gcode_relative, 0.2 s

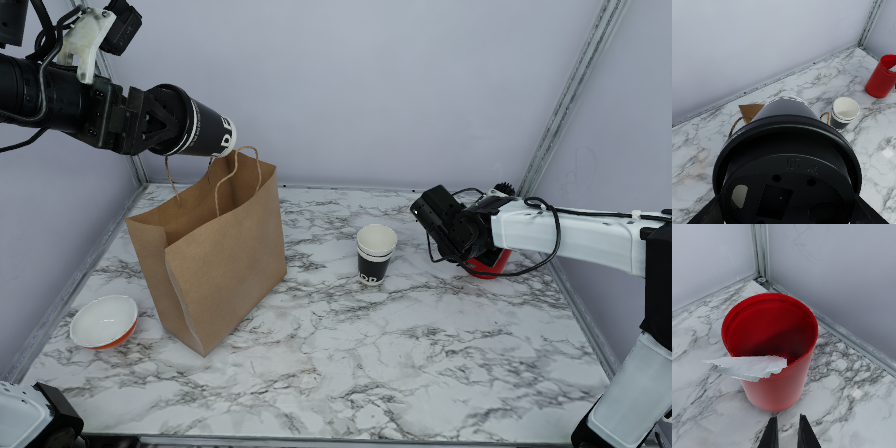R 372 -310 181, 65 -62 -44, -69 -73 1, 13. L 240 236 470, 74 -42 -53, -50 -87 -1, 71. Camera -180 11 682, 75 -2 -66, 1 -100 4

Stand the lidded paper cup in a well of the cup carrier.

T1 G91 G1 X0.0 Y0.0 Z0.0 A0.0 B0.0 C0.0 S12.5
T2 G91 G1 X2.8 Y1.0 Z-4.4 A0.1 B0.6 C0.0 S66.8
